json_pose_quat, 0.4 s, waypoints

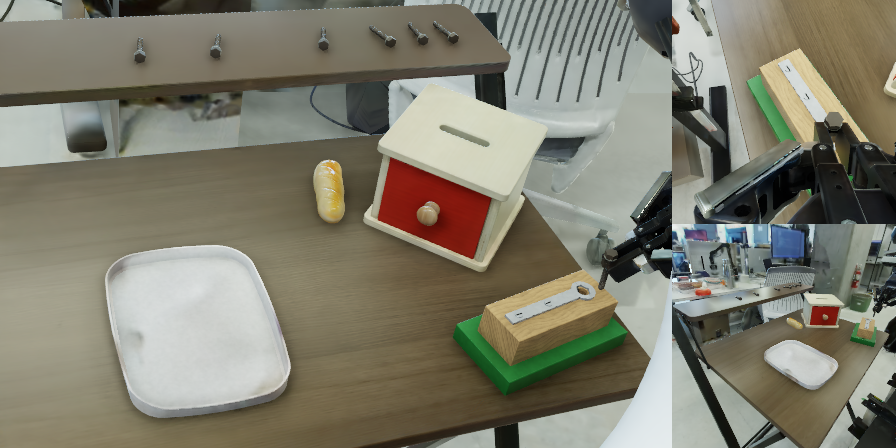R 537 -262 105, 7 69 -72, 99 -13 -3, 13. Camera -97 213 690, 74 -22 -63, -17 -98 15
{"arm": {"position": [0.537, -0.262, 0.105], "rotation": [0.256, -0.700, -0.609, -0.270], "gripper": 0.013}}

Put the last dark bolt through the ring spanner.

{"arm": {"position": [0.549, -0.255, 0.104], "rotation": [0.263, -0.689, -0.606, -0.298], "gripper": 0.000}}
